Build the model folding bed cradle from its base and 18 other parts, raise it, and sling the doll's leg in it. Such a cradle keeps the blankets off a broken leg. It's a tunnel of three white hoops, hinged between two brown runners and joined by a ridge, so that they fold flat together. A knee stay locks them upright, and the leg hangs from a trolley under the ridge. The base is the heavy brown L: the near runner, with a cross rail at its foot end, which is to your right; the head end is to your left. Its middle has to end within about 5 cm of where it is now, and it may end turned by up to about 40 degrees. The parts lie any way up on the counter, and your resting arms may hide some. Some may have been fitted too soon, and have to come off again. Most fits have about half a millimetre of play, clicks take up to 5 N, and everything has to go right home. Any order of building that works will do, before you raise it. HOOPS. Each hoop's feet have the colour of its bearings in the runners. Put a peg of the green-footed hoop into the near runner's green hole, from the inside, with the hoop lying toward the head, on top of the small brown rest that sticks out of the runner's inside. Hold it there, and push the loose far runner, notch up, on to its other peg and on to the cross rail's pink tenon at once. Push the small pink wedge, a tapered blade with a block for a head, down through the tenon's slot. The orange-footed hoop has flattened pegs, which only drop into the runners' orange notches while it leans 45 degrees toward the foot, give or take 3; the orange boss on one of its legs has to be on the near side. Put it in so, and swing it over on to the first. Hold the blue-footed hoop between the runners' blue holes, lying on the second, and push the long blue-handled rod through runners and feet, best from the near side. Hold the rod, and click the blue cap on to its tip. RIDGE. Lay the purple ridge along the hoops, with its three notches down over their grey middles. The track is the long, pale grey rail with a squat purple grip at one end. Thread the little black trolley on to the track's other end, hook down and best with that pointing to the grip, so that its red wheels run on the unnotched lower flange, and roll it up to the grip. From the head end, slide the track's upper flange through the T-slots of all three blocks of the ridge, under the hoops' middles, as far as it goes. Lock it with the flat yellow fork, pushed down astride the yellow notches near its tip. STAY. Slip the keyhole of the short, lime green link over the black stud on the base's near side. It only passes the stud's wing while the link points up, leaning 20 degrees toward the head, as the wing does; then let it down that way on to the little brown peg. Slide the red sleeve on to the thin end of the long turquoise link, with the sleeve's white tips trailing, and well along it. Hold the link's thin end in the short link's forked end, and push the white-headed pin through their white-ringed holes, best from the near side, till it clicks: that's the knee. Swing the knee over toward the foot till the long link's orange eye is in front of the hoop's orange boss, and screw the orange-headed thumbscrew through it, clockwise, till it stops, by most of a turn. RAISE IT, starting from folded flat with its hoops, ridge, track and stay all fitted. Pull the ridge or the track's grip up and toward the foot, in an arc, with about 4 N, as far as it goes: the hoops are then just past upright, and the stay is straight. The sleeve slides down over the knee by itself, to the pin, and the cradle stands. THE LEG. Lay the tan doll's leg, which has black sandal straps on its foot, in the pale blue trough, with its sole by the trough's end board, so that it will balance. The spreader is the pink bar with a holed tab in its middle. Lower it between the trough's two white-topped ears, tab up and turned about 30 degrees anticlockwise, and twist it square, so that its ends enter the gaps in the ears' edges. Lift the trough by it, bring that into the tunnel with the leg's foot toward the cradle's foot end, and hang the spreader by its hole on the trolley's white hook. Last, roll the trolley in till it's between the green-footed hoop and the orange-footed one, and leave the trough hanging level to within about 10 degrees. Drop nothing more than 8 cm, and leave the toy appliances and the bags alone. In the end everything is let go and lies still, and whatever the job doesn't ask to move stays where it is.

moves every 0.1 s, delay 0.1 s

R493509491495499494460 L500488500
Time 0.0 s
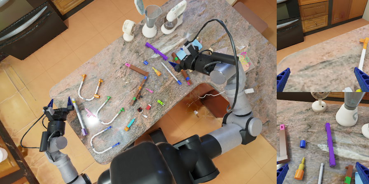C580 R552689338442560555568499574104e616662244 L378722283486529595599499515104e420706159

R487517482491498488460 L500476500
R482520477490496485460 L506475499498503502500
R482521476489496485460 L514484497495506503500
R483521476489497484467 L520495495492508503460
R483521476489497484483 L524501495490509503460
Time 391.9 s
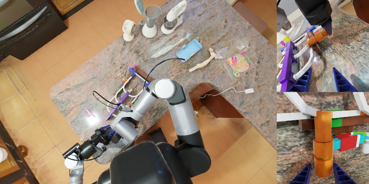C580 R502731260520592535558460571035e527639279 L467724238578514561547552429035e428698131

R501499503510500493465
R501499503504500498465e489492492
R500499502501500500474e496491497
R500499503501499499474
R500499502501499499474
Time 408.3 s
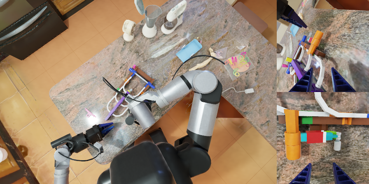C580 R510719270502598520557482580035e561629283 L464717240586531540501577437031e408692145

R520495524499496504500 L497499502506508509500e484488512
R521495524499497504500 L497498502505508509500
R521495523498497504500 L498498502505508509500
R523494525498497505500 L497498502507509509500
R519495523499498504500 L498498502506507508500
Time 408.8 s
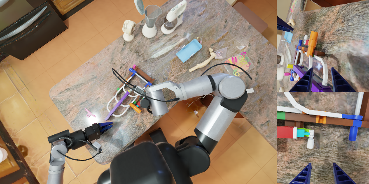C580 R521716282493598517552488585035e582628277 L463716241586541531481582446031e402688151

R519495522499498504500 L497499502505507508500
R520494525498497505500 L498498501506509509500
R520495524499498504500 L498498502506508508500
R520495524499498504500 L498498503505507508500
R521495525498497504500 L497498502506508509500
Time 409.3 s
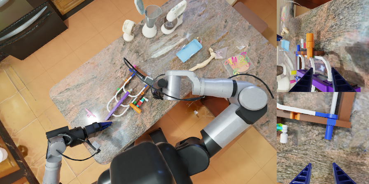C580 R531714294485598514547494588034e597626267 L462715242583550525462583458031e399686157

R522495527499498504500 L498497502506508509500
R522495526499498505500 L498498502506509510500
R522495525499498504500 L498498502507509510500
R518496521499499503500 L498497502506507508500
R508498510 L498498501506509509500
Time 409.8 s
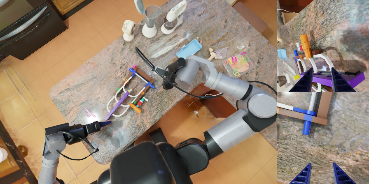C580 R541711306477597511541499591034e603626261 L460714243577561520444579474031e396682163

R503500503 L497498502508511511500
L497498503509512513500
L497499502509512513500
L497498503509512513500
L496498503508512513500
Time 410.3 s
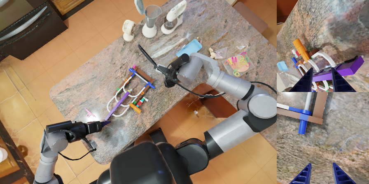C580 R542710307477597510541500591034e604626261 L458714244566573516426567497031e394679170

L497498503508512513500
L497498503509512513500
L497498502509512513500
L496498502509512513500
L496499503509512513500
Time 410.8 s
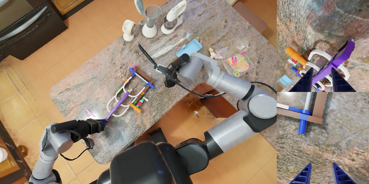C580 R542711307476597510541500591034e604626261 L456713246549586516414544526031e392674177

L497499503508512513500
L497501502508512513500
L497502503509513513500
L497504502508512511500
L498504502507510510500
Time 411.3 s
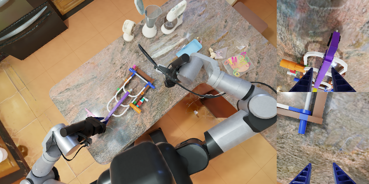C580 R542711307476597510541500591034e604626261 L453714248534592521414521547031e392671182

L498504501505507508500
L498504501505508508500
L497505502506509510500
L499504501506508508500
L501502500503504504500
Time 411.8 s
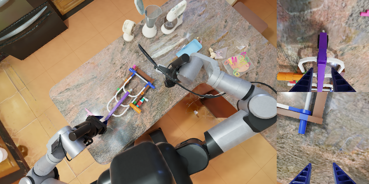C580 R542711307476597510541500591034e604626261 L452716249522594527420502560031e392671183

hold
hold
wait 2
L503509502
L504516504499501500500
L505519502
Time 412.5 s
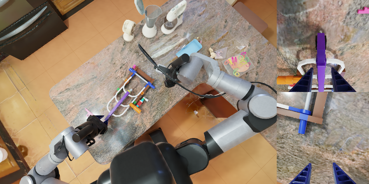C580 R542711307476597510541500591034e604626261 L452718250521594528422499562031e392672184

L502515503
L502512502
L502510502
L502509501
L501508501
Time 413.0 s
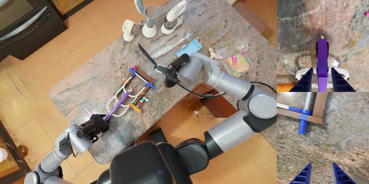C580 R542711307476597510541500591034e604626261 L454724251521594527422499563031e394675185

L501508501
L501508501
L501507501
L500504501
hold
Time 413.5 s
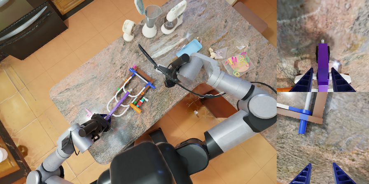C580 R542711307476597510541500591034e604626261 L454728252521594527422499563031e395677184

L500501500500500500470
L500501500500500500470
L500501500500500500484
L500500500500500499487
L500500500500500500487
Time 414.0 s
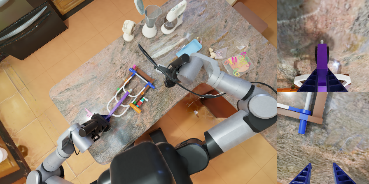C580 R542711307476597510541500591034e604626260 L454728252521594527422499563014e395677185

L500500500500500500487
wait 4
R499502495497502504500 L502492501
R497505490495504509500 L504484503
R498507487493506512500 L506479506
R498508484492507513500 L506478508
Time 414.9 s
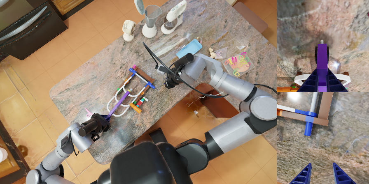C580 R541712304468594506544509589034e606625258 L454725252520594526422500562014e395676187

R499508485492507513500 L507478509
R499507486492506512500 L508478510
R499507487493506512500 L509479510
R498507487493507512500 L509479511e500483517
R499508485492507513500 L510480512e500481517
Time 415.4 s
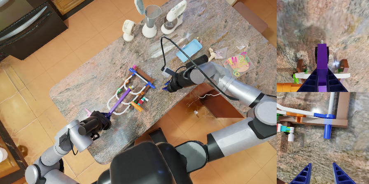C580 R539715295444583498548534581034e610625252 L458714256520594526422500563014e396671195

R498509484492507513500 L510481513
R500509486492507511500 L511483513
R500507487493505511500 L511484513
R501505494496503506500 L511486513e505483517
R503504499 L512486513e504481516
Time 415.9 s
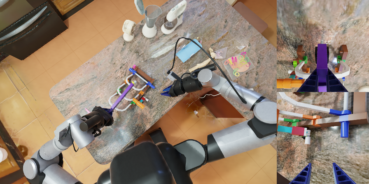C580 R537718289429570495546553571034e612625250 L462706262521594527422499563014e398665204

L512488514
L513488514
L513490514
L513491514e509486515
L508495508e503486508
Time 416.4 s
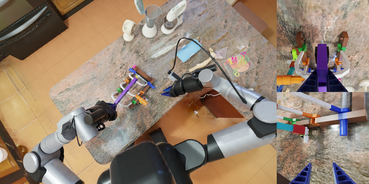C580 R537718289429570495546553571034e612626250 L467701268521594527422499563014e402660211

L507496507
L508496508
L509495510
L506497505
L505498504
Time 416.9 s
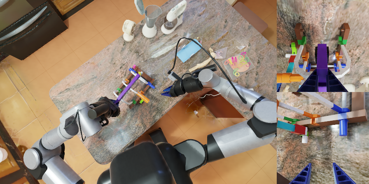C580 R537718289429570495546553571034e612626250 L471699272521594527422499563014e405655216

L505498505e502491503
L505498505e502490503
L505498504
L505498505
L506498505
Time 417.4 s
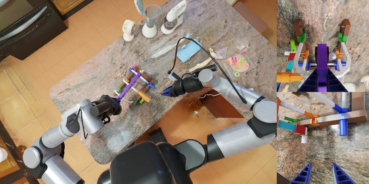C580 R537718289429570495546553571034e612626250 L473699275521594527422499563014e406653217

L504498503
L502499501
hold
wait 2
L502499502
L503499503
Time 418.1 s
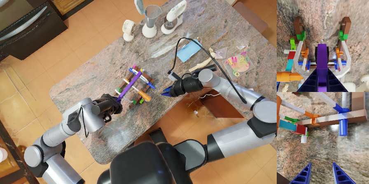C580 R537718289429570495546553571034e612626250 L474698276521594527422499563014e407653219

L504499503
L503499504
L503499504
L503499504
L504499504
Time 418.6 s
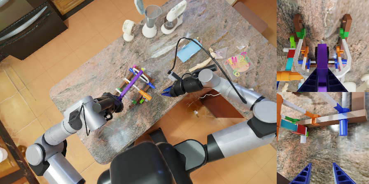C580 R537718289429570495546553571034e612626250 L475698277521594527422500563014e409652220

L503499504
L503499504e502494502
L503499504e502493502
L503499503
L503499504
